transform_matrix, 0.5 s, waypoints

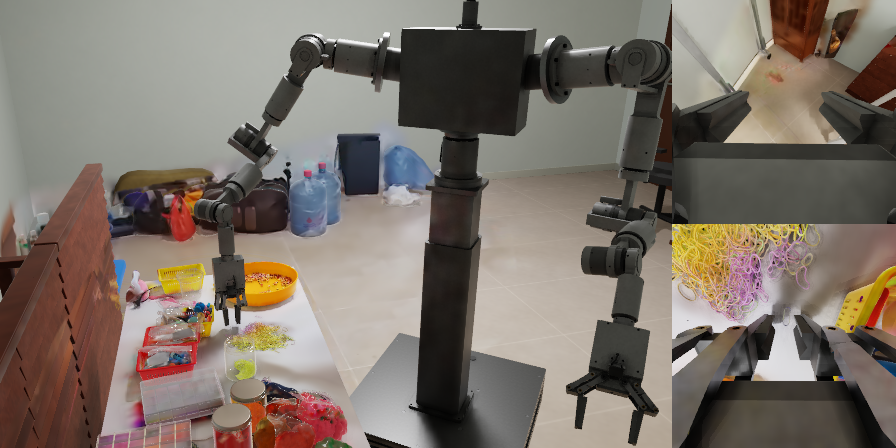R 372 -588 28, 0 0 -100, 72 -70 0, 22. L 699 463 223, 74 -1 -67, -2 -100 0, 74. Base. Camera 1671 421 930, -84 -42 -34, -45 89 0
right matrix: 0.698 0.716 0.000 0.372 0.716 -0.698 0.005 -0.588 0.003 -0.003 -1.000 0.028; gripper: 0.022
left matrix: 0.672 -0.021 0.740 0.699 -0.016 -1.000 -0.014 0.463 0.740 -0.003 -0.672 0.223; gripper: 0.074
base: 0.000 0.000 0.000

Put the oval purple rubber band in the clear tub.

right matrix: 0.698 0.716 0.003 0.375 0.716 -0.698 0.006 -0.588 0.007 -0.002 -1.000 0.016; gripper: 0.021
left matrix: 0.671 -0.021 0.741 0.699 -0.015 -1.000 -0.014 0.463 0.741 -0.002 -0.672 0.223
